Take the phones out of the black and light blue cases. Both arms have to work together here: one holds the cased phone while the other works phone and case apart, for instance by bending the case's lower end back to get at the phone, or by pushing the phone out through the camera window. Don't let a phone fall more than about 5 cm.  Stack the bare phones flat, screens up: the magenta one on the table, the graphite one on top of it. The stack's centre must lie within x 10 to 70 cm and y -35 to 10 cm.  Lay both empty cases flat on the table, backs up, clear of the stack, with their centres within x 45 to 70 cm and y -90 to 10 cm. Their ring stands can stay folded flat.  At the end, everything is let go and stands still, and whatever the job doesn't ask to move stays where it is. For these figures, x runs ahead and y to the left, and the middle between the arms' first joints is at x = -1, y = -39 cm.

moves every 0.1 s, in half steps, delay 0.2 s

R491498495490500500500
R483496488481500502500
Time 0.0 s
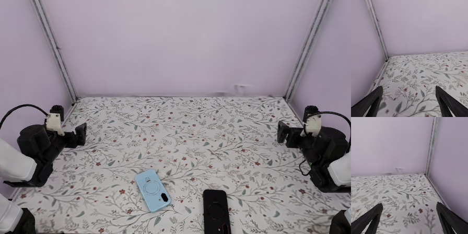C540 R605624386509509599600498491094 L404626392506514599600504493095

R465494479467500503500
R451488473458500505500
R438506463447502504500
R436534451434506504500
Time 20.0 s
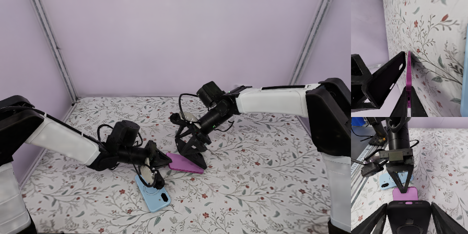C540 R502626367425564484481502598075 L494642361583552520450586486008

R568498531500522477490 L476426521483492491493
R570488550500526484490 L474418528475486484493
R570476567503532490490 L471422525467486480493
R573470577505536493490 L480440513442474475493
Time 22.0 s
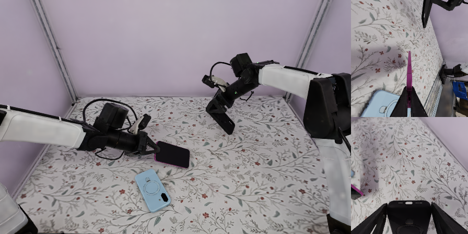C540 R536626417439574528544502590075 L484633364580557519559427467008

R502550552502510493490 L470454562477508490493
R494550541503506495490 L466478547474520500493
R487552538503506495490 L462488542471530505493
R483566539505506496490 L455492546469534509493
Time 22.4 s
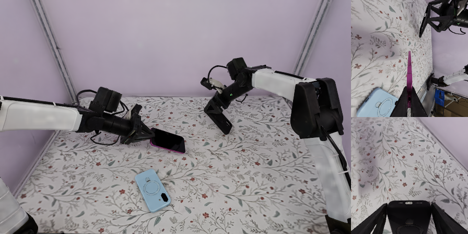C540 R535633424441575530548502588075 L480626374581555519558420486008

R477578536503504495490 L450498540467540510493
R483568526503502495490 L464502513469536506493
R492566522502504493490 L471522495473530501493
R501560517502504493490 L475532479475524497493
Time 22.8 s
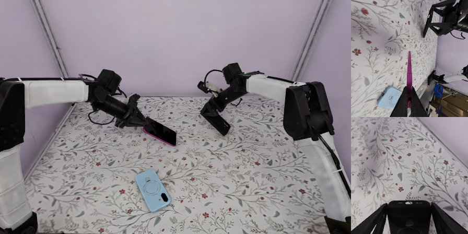C540 R532640429441574532549502587075 L472624389576564504564424490008

R505554519502506493490 L483530485478520492493
R505556516502504493490 L488520501486516488493
R506560511501504492490 L494514502490510487493
R508560507500502490490 L502508499493508485493
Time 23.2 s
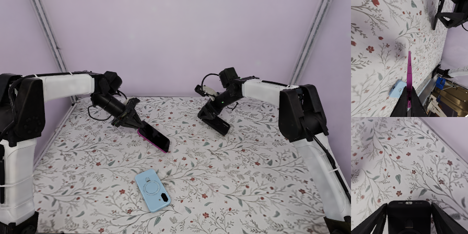C540 R530645430440573533549501587075 L467631390572569490569428492008

R509556505498502491490 L508504494495506484493
R511556504498502491490 L512506496496504482493
R511556504498504491490 L510508497495504484493
R512554503498504491490 L510512497494502482493
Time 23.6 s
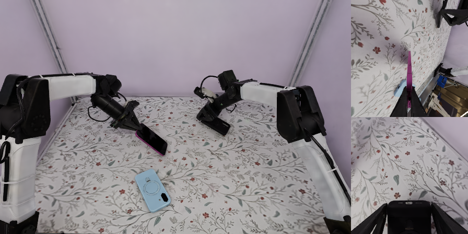C540 R529647431440573533549501587075 L465634390571570488569428491008

R512554503498504491490 L509518495494502482493
R512552503497502490490 L509514495494502482493
R511550501497502490490 L509508495494502482493
R513546500497502490490 L509506495493502485493
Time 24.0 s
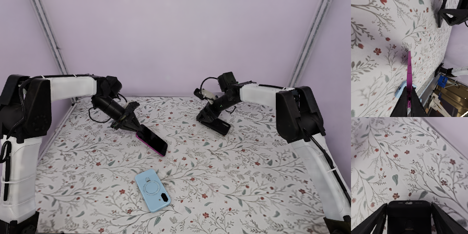C540 R529649431440573534549500587075 L466635391571570487569428490008

R511540501498502491490 L508506494493502485493
R511534501498502491490 L508506494493502485493
R511534501498502491490 L506506495494502487493
R511532501498502491490 L506504495493502488493
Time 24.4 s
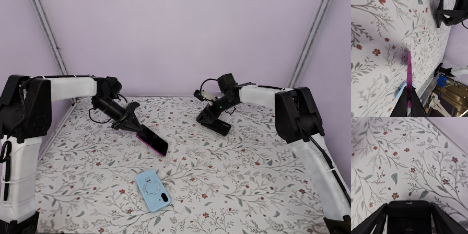C540 R529651431440573533549501587075 L466636391572569487568427490008

R508526501498502494490 L505500493495500491493
R506514501 L505498493495500494493
L503496495
L502494499
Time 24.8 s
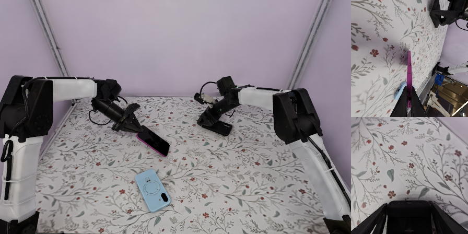C540 R530655431443576533551500586075 L466637391575565486564424492008

L502494499
L502494499
L502494499
L502494499
L502494499
L502494499
L501494502
L501494502
L501494502
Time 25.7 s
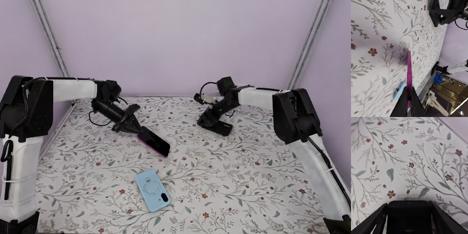C540 R530655431444576533550500586075 L466637390575564485564423492008

L502494503
L502496503
L502494503
L502496503
L502496503
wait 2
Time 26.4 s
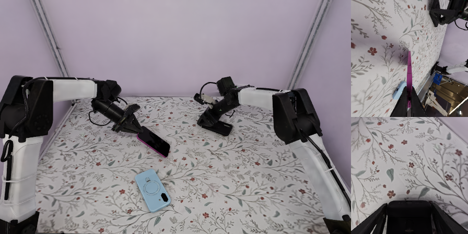C540 R530655431444576533550500586075 L466637390575564485564423493008

hold
hold
R500498500500500500521 L500500500503500500540
R500498500500500500521 L500500500503500500540
R500498500500500500520 L498500501503500500536
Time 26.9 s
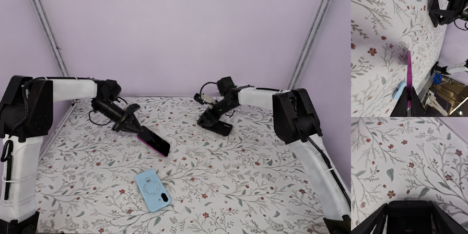C540 R530655431444576533550500586075 L467636390576564485563423493010

L496502501502500503505
R499498498 L496502501
R499496498 L497504500
R498496497 L497504500
